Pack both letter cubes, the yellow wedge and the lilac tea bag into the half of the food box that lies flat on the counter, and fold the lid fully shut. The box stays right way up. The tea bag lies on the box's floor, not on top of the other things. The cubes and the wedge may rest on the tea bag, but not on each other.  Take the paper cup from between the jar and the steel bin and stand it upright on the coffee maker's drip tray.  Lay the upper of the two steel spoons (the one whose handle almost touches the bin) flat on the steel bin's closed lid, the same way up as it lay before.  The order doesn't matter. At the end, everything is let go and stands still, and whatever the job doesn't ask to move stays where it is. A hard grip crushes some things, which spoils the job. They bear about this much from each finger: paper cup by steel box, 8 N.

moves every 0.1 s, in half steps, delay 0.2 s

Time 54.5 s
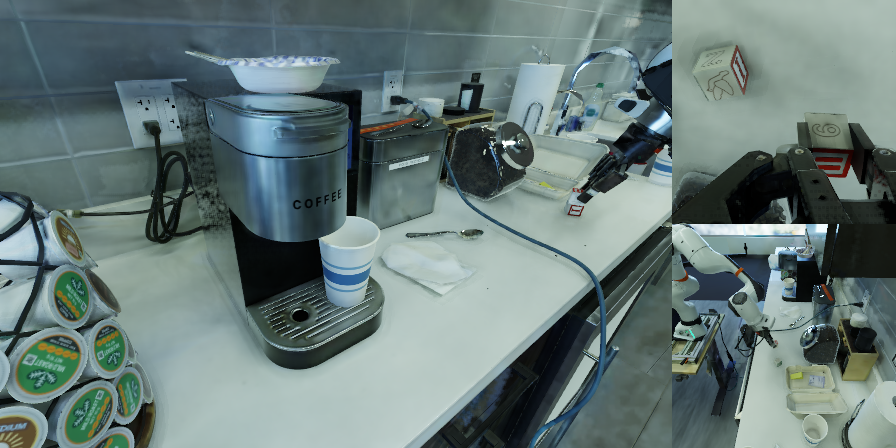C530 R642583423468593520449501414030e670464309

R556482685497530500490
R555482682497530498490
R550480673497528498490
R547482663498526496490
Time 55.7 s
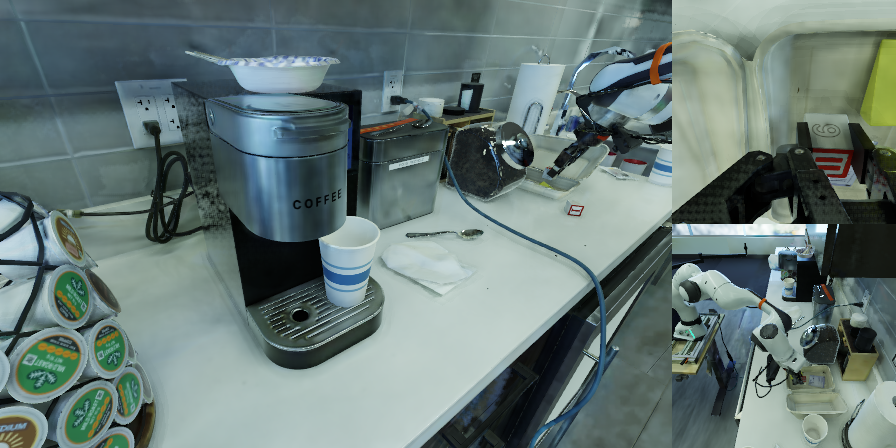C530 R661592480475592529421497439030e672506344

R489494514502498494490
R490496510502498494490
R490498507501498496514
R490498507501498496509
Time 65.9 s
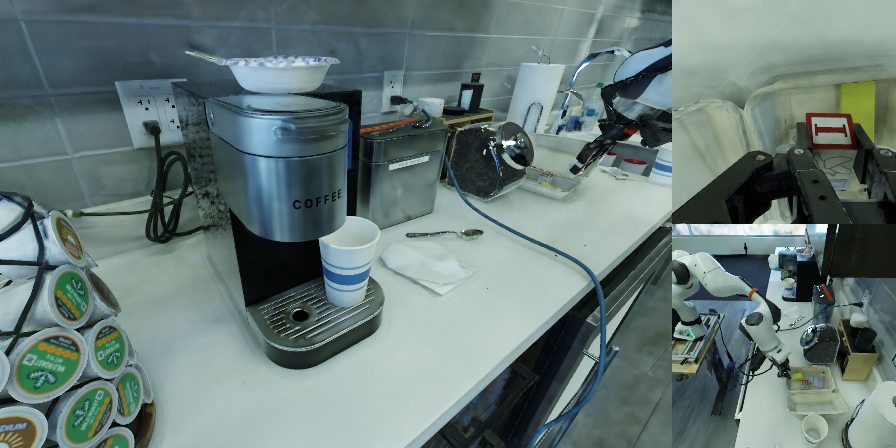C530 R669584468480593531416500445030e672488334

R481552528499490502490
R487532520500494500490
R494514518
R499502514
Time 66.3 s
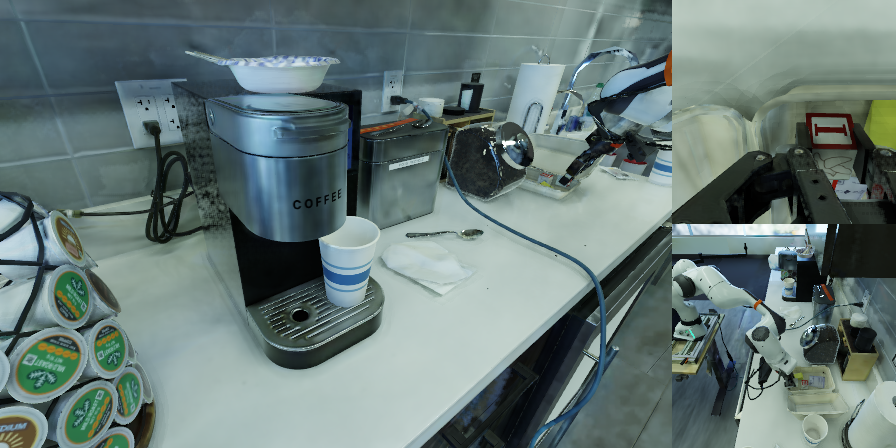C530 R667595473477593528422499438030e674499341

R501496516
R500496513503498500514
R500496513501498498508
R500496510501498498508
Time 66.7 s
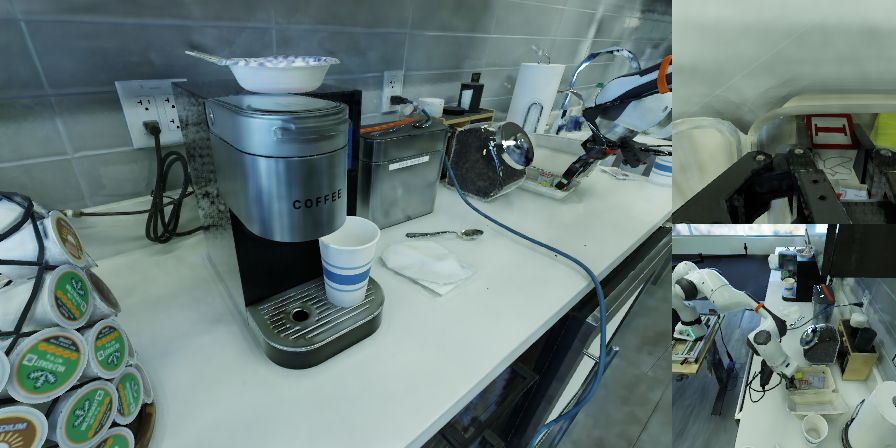C530 R667598474476593528422499437030e674502342

R500494510
R502488511
R502484511
R501486508
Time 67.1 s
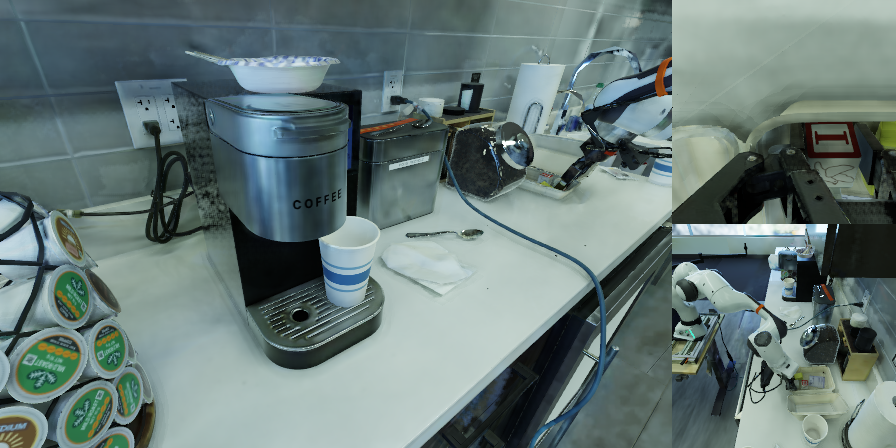C530 R667599474476593528422499437038e674503343

R502490504
R502494501
R502500497
R501502496
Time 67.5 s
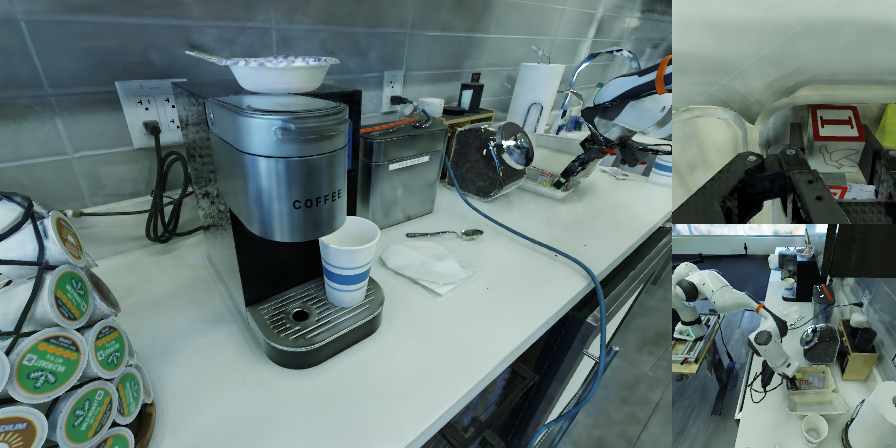C530 R667597476476593529423500437038e674503343

R502502494
R502500494
R502500497
R502500497
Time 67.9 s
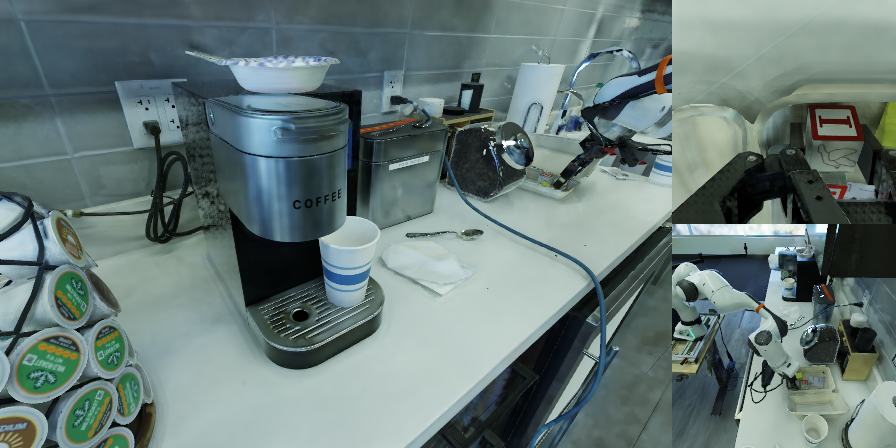C530 R666597476476593529423500437038e674503343

hold
hold
hold
hold
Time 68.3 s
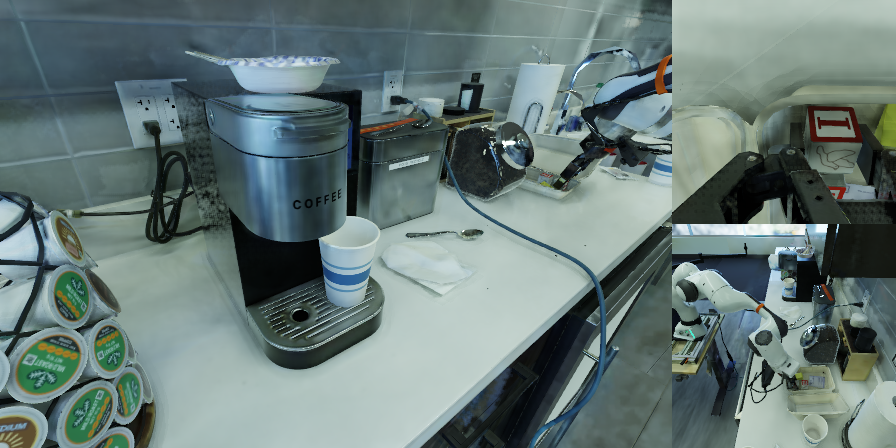C530 R667597476476593528423500436038e674503343

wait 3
R503472492
R507446488
R519410482495526514500
R529382474491552528500
R539386475483590550500
R546404469478616566500
R547430471471630578500
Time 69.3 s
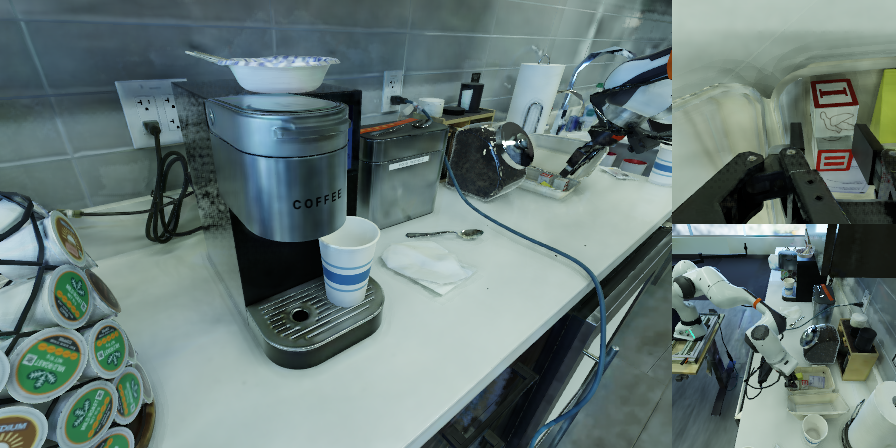C530 R670587477475592531415494448038e675499341

R548448473468634586500
R546462482464634591540
R546466489462632594540
R547472498460628600540
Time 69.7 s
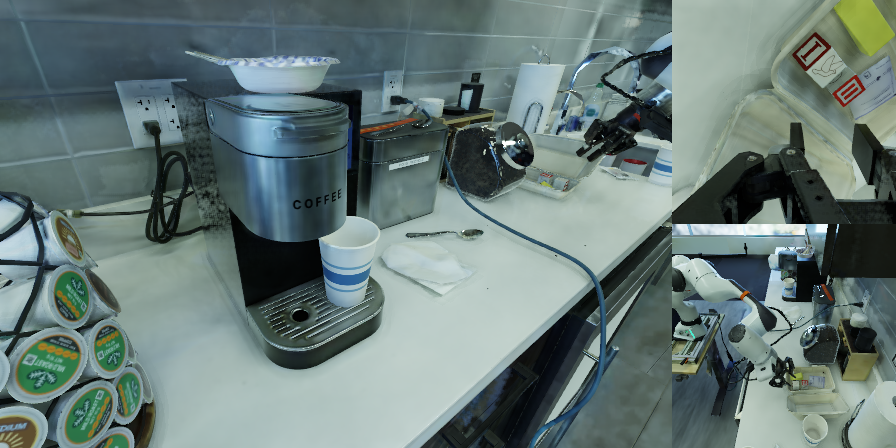C530 R678575476463584539410457509039e679492337

R549478502458626606539
R550484507454620611529
R550490510453616615520
R546496515450608620511
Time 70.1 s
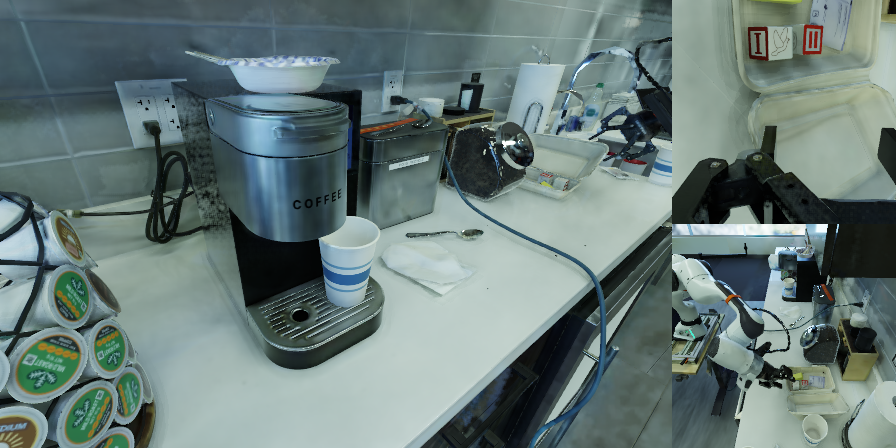C530 R685571477451572550464431563073e683490335

R544504518448600626500
R543514523444590633500
R542522524445582639500
R544526531444576643500
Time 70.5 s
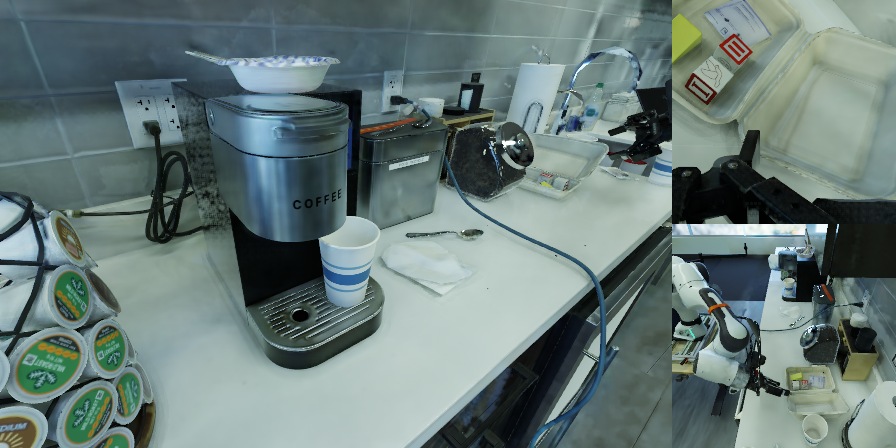C530 R692569480445554563541451577089e689492335

R547526538446570647500
R543532545448562649500
R543536550450554650500
R534540551459540634500
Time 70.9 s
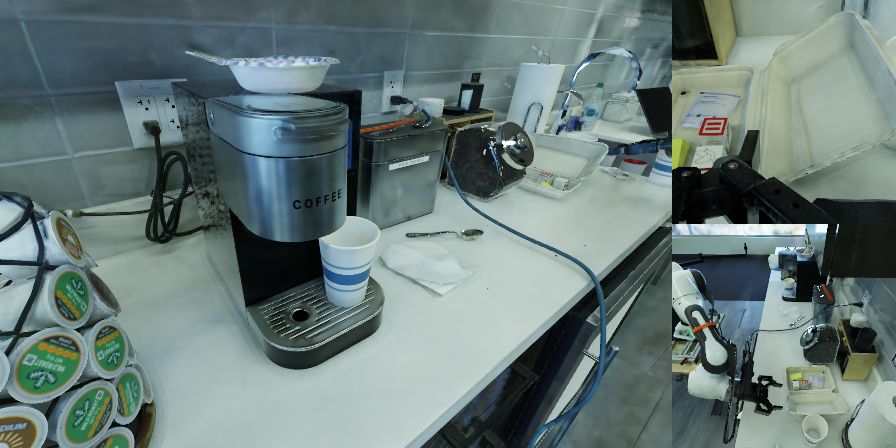C530 R698572483440532573580516558089e697498337

R528542549466530617500
R522538544479520582500
R517534540487514553500
R513520530494510531500
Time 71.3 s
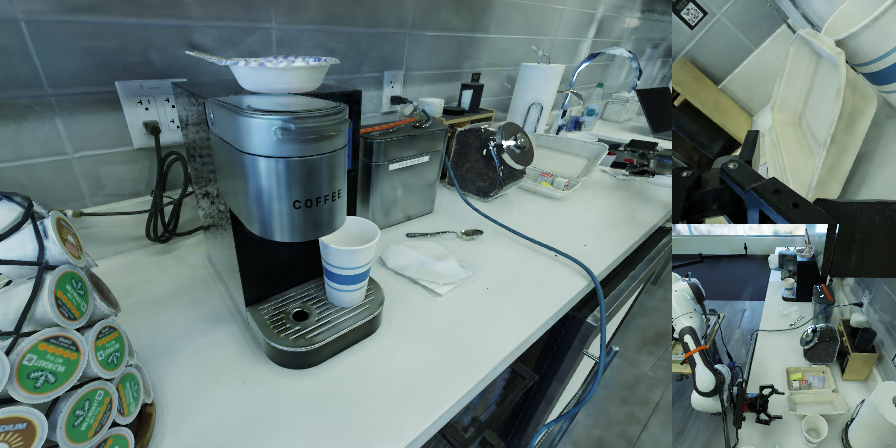C530 R702578488441511580561572535089e703510339

R510506523497508520500
R511500516498506513500
R512498511497506510500
R511502508497506510500
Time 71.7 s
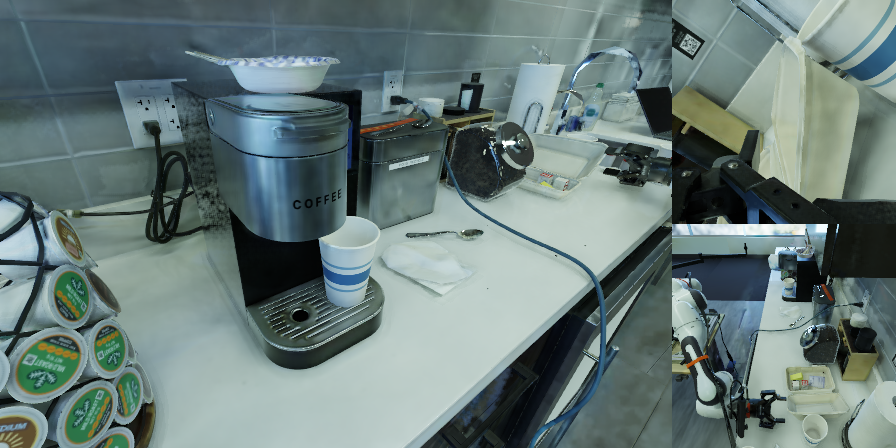C530 R702581491442505582551580531089e704518341

R508506506496506509500
R506508505497506508500
R508508503498504506500
R508506503
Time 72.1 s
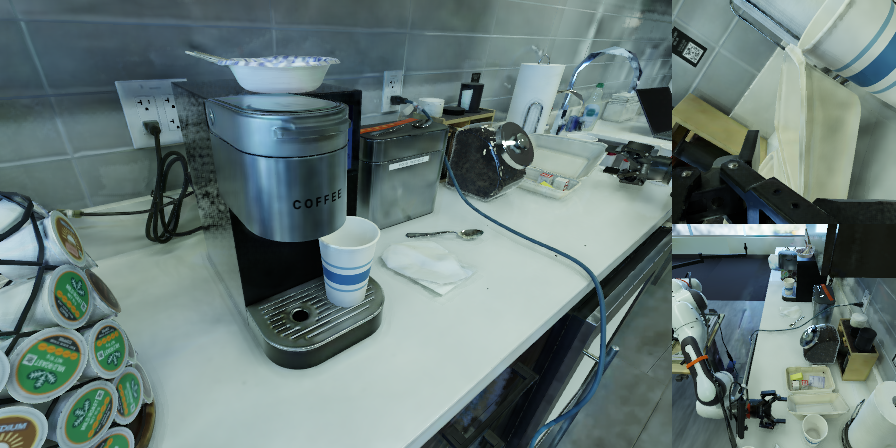C530 R703580492443504582549582530089e704519341

R506502502
R503500502
hold
hold
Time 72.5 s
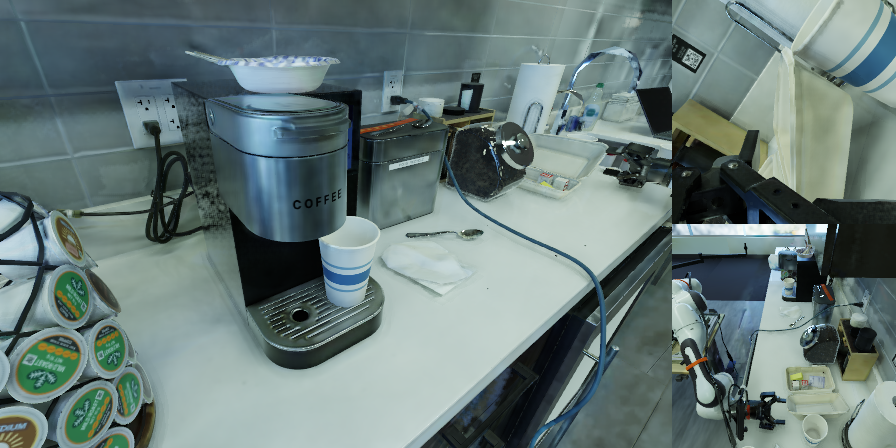C530 R704581492444503583547583529089e705520341

hold
hold
hold
R490502510
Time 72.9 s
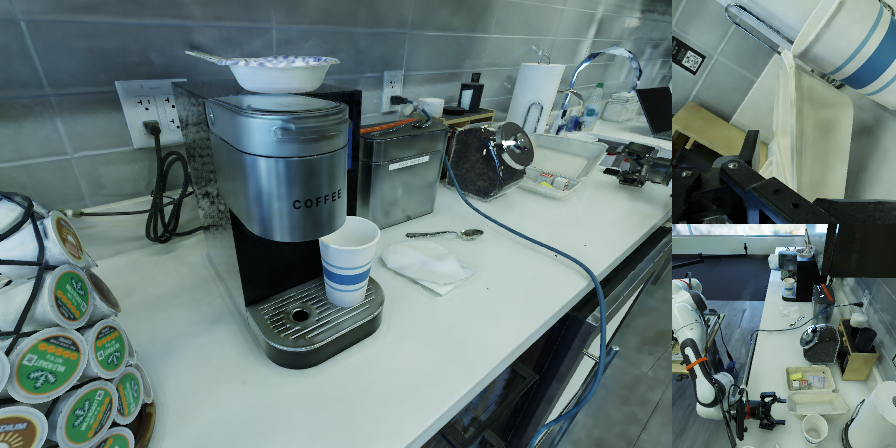C530 R704581492444503583547583529089e705520341

R481502518501498498500
R475502526
R472506531
R473508532
R477508530
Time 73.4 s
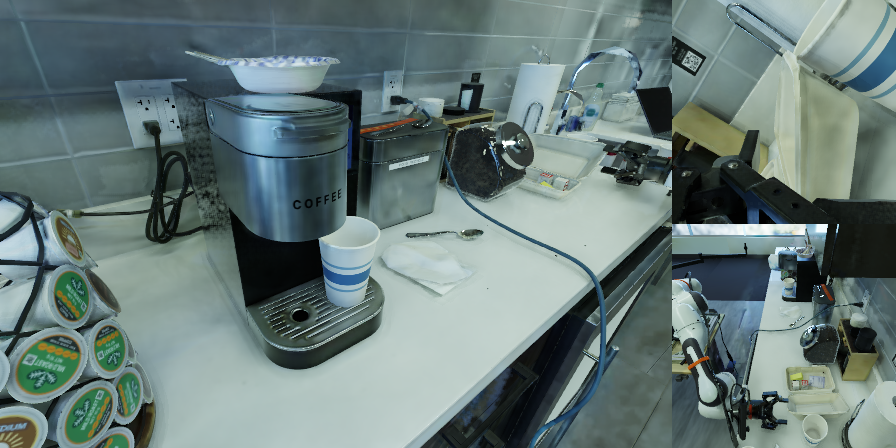C530 R702580494444503583547583529089e704521342

R481506528
R484504528
R484504525
R482506527
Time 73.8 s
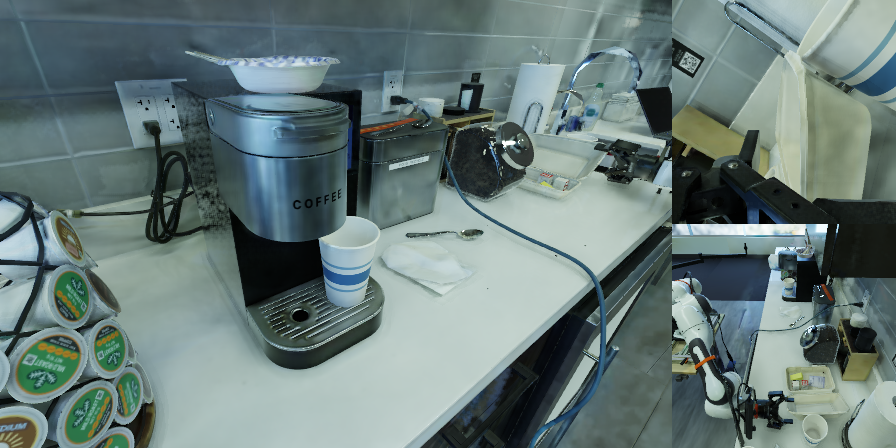C530 R698580498444502583547583529089e701526343

R482508524
R480510523499496494500
R486510515499496494500
R491510508499496494500
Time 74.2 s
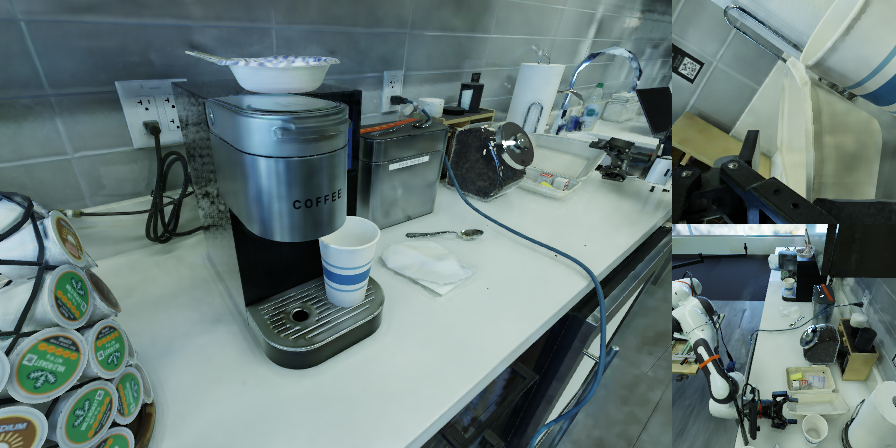C530 R696580502445501583546584529089e699530344

R490498500501494488500
R488488493503494482500
R479472484508490473500
R472458477511488466500
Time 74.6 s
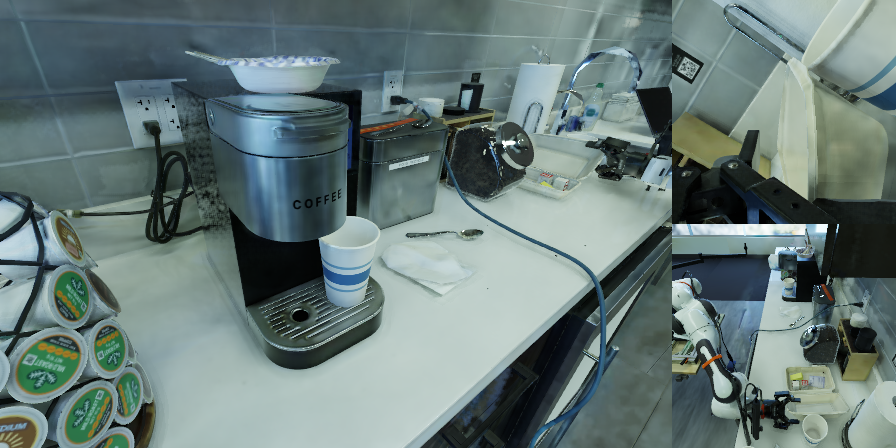C530 R695580503445501583547583530089e698533345

R459444459517480448500
R448434443523474432500
R437432425524470418500
R429434411522468411500
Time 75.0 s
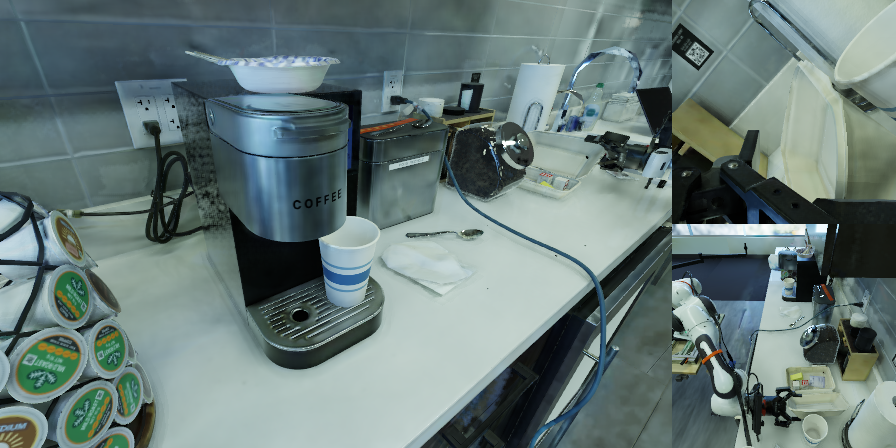C530 R692573503442503581558572538089e697527345

R423446397517466408500
R420460387513466407500
R419478381503472417500
R419490379497478428500
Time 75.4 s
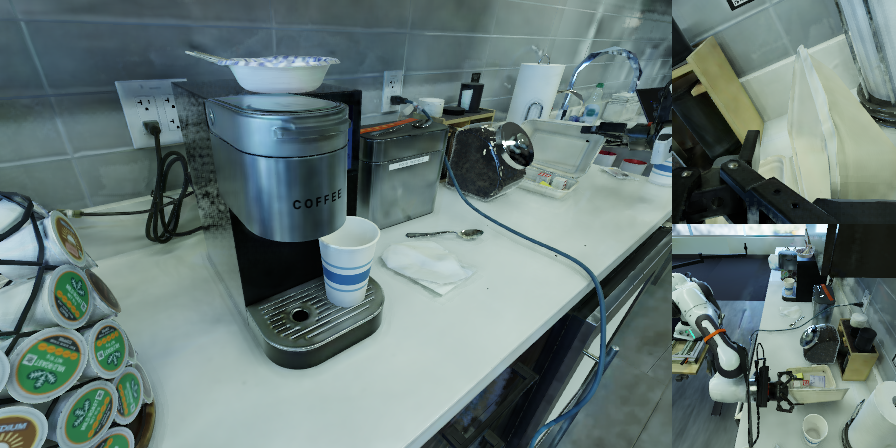C530 R682563497435517574574538555089e694509342

R418504376490482440500
R418516373485484446500
R422530374482486454500
R426540376483486457500
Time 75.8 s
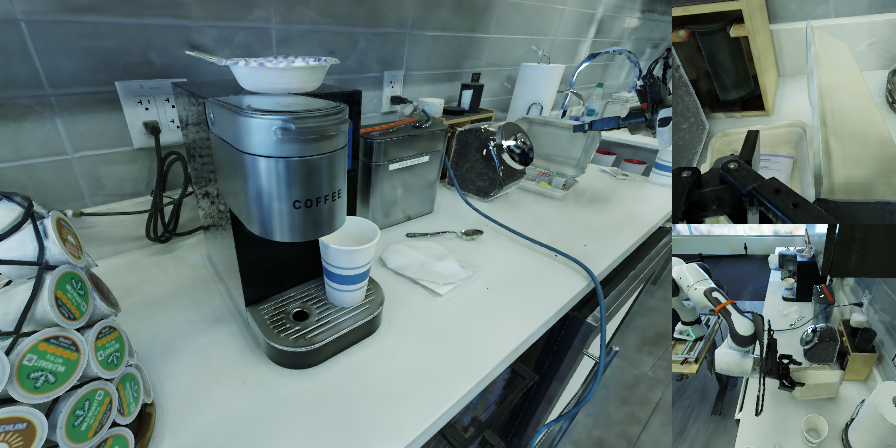C530 R669559487438538568577513563089e685492336

R431554383481488463500
R436564389481490468500
R444574398479494474500
R451580408480496480500
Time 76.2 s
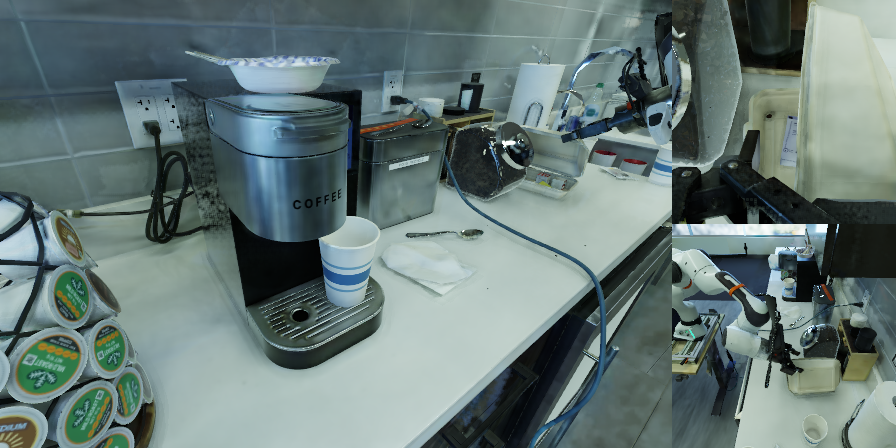C530 R657562477443553563575503566089e677482330

R465578421482496484500
R475574434484496485500
R488560446486498489500
R497550458489498492500
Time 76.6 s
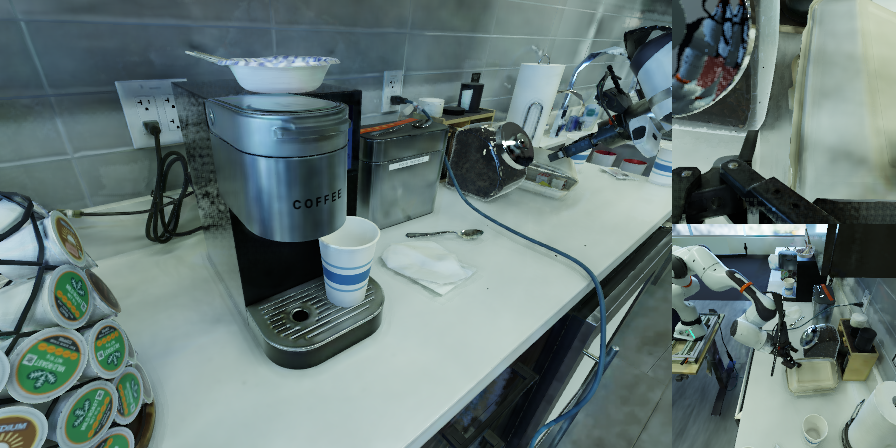C530 R646574467448563557574500568089e671480328

R503540467490498493500
R506538472492498494500
R505536476492498494500
R505534476492498494500
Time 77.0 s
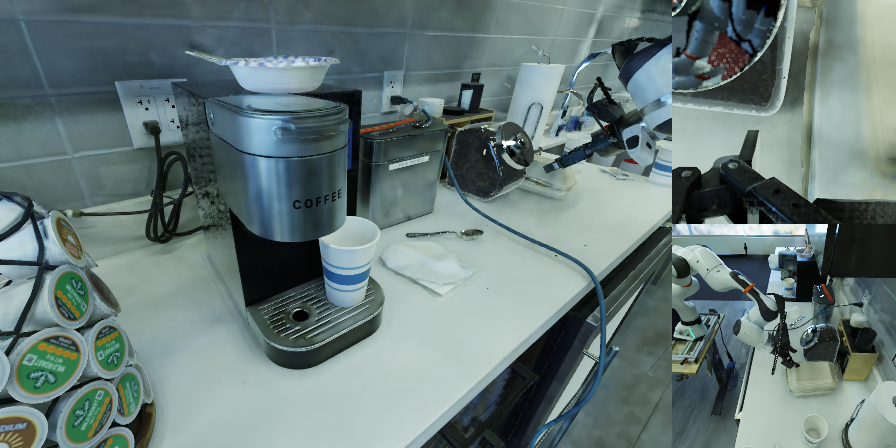C530 R644580464450567555574500568089e669480328

R506528479494498495500
R507522480494498495500
R506516482495498496500
R508512483495498496500
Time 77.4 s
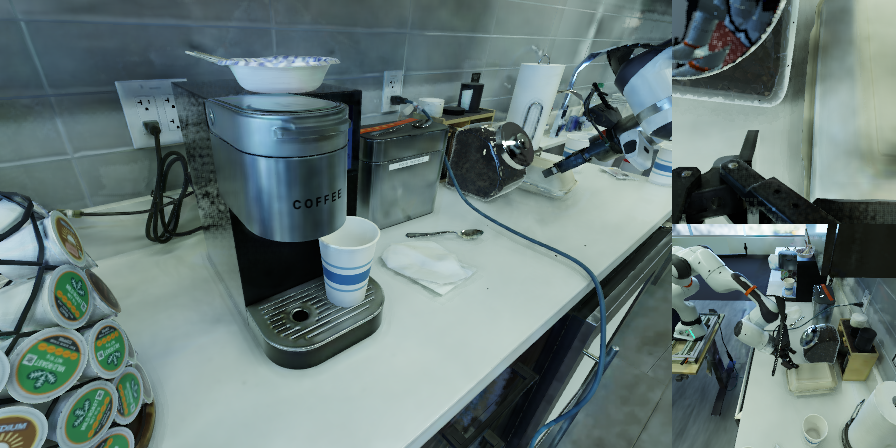C530 R643583463450568554574500568089e669481329

R508512483495498496500
R508512483495498496500
R505512484
R502508484
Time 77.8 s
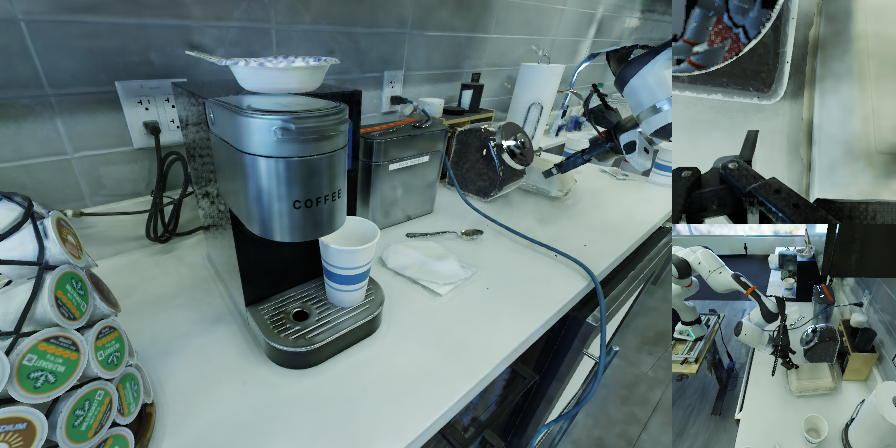C530 R644583463451568554574500568089e669481329

R502508484
R502508484
R502508484
R501508486
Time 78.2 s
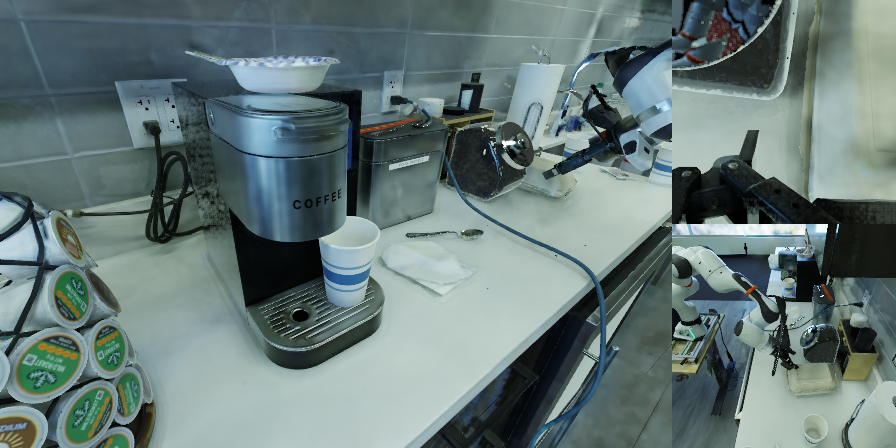C530 R644584462452569553573499568089e668481329

R500508490
R499508492
R499508494
R498506496
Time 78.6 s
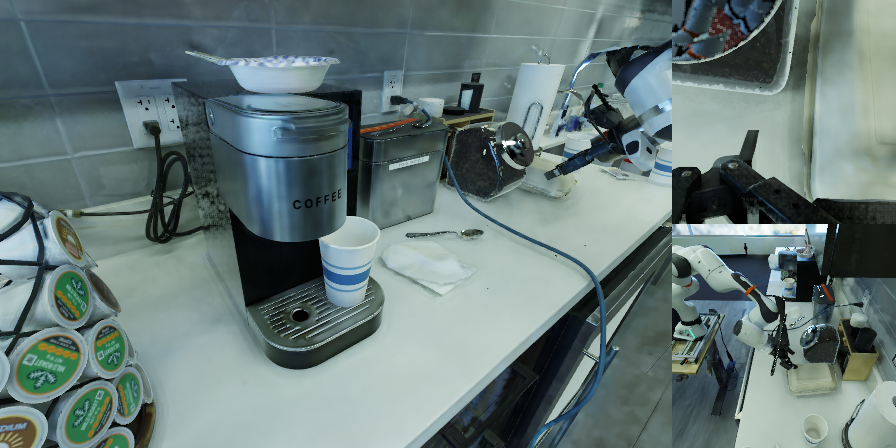C530 R645584461452570553574500568089e668480328

R498506496
R497506498
R497506498
R497506498
R497506498
R497506498
R497506498
R497506498
R503488490
R509468482
R528436453
R543402433
R548376423
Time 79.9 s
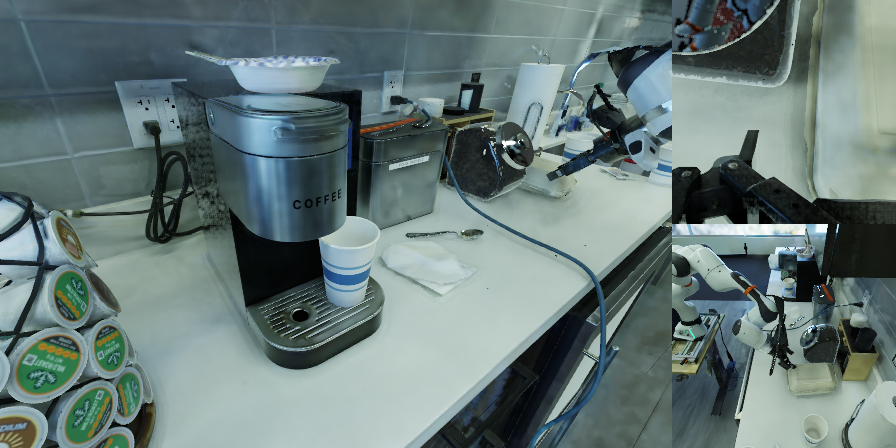C530 R646584459452571552574500568089e669478326

R547364418506498505500
R534382428506496505500
R523404442508496503500
R510434467506496502500
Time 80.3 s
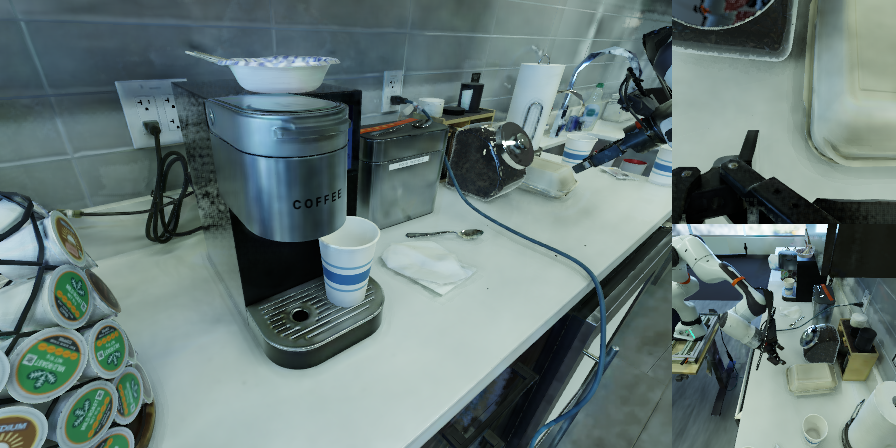C530 R654573449453572551574501567089e671469317

R498454489506496502500
R494464505506496502500
R494468515506498502500
R494466518507498500500
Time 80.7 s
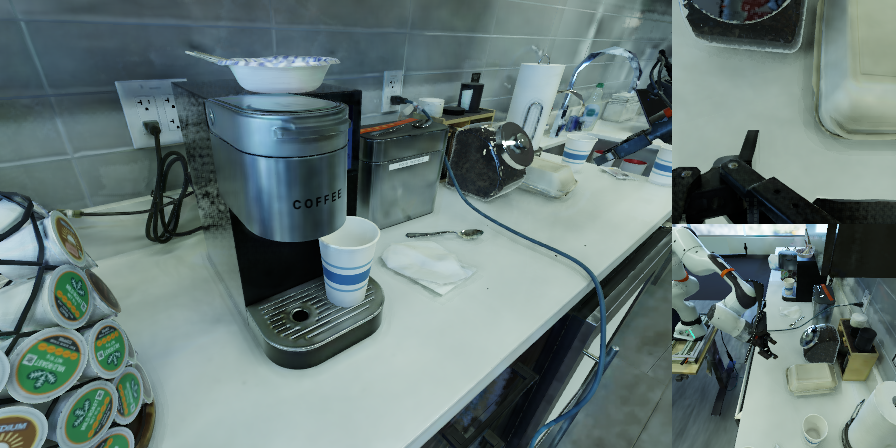C530 R657567441452571551574502567089e672463308

R494464521507498500500
R494466521507498500500
R494472518506498502500
R495484514
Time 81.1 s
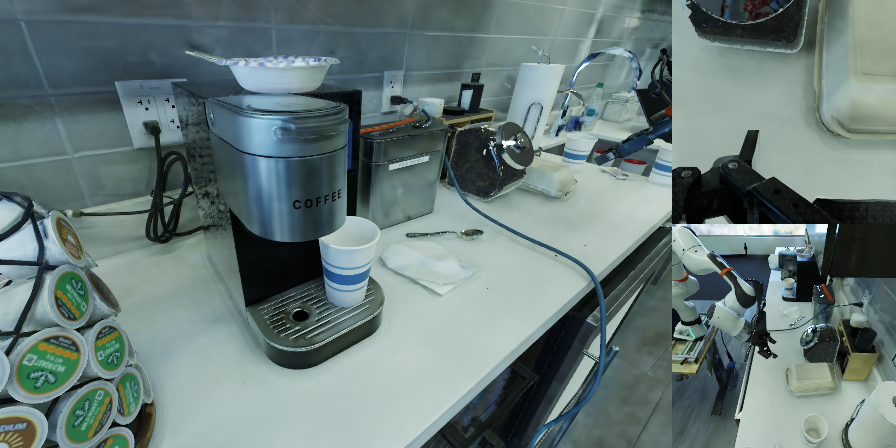C530 R657566441452571551574501568089e672463308

R497496510
R501504506
R502506504
R502506504
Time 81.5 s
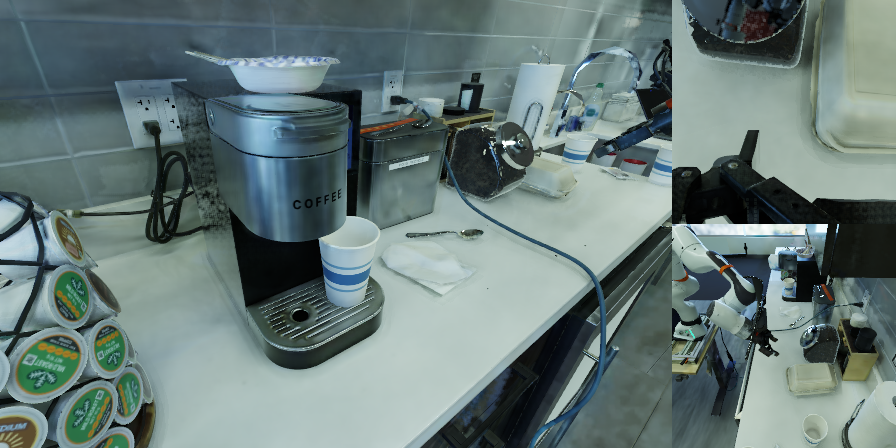C530 R656562443451570552573500568089e673463307

R502506504
R499506504
R499506504
R499504504
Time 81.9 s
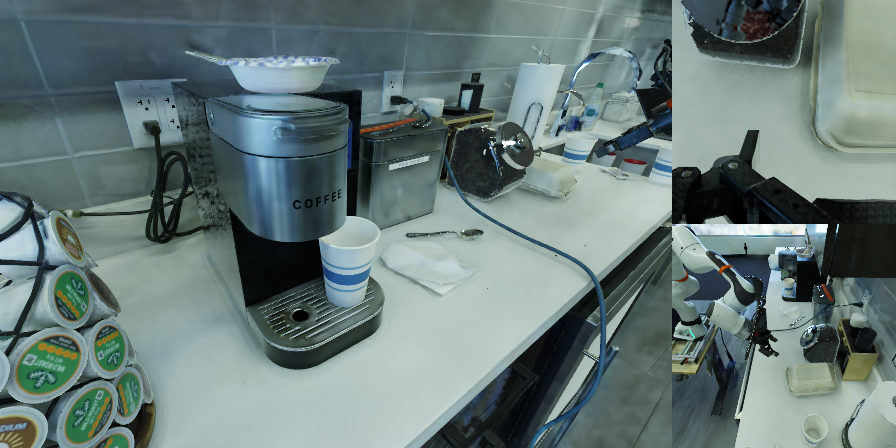C530 R656562443451570552573501568089e673463307

R499502504
hold
hold
hold
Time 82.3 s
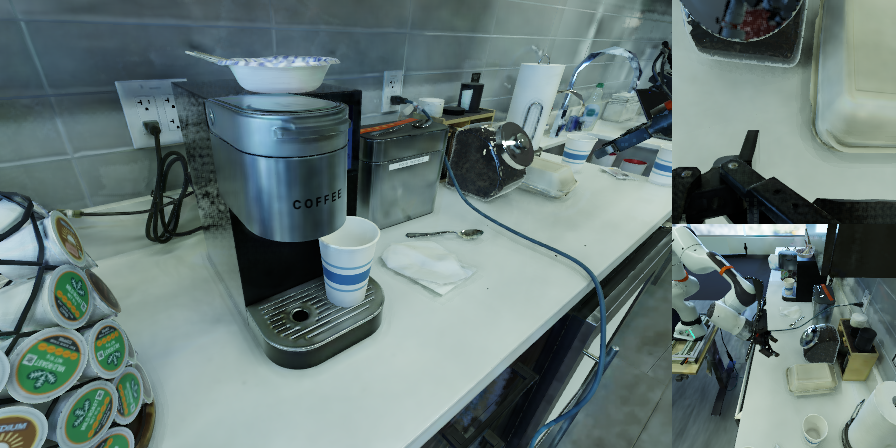C530 R656563443451570552573501568089e673463308

hold
hold
hold
hold
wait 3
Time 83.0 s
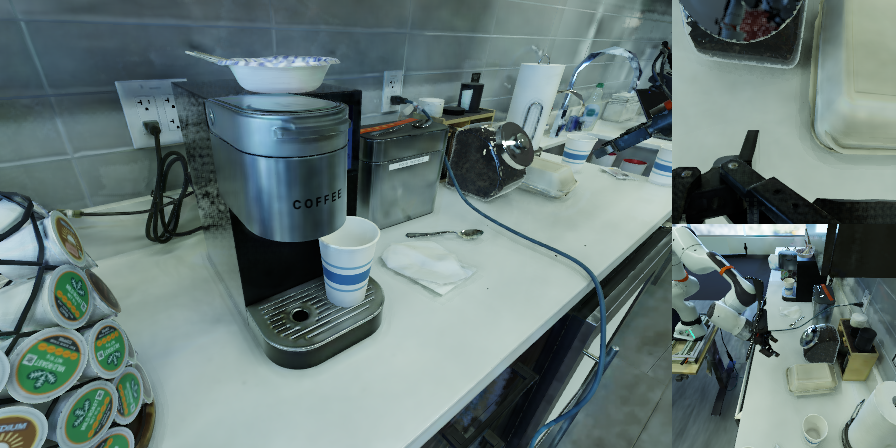C530 R656563443451570552573500568089e673463308

hold
hold
hold
hold
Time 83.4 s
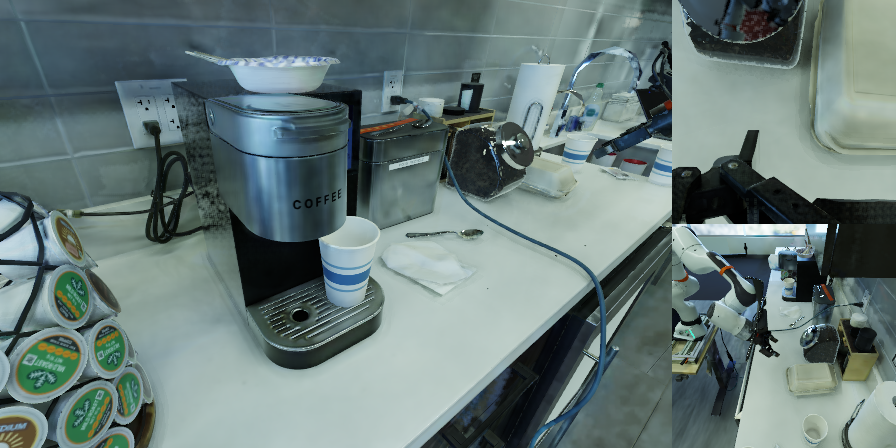C530 R656563443451570552573500568089e673463308

hold
hold
hold
hold
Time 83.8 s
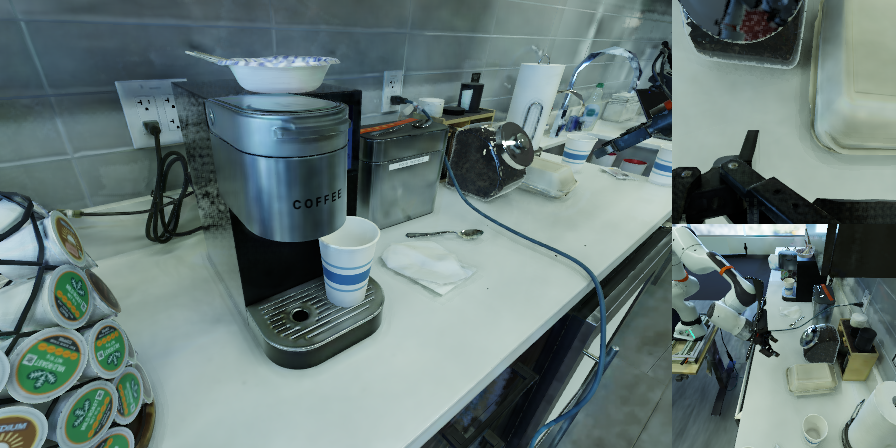C530 R656563443451570552573500568089e673463308

done
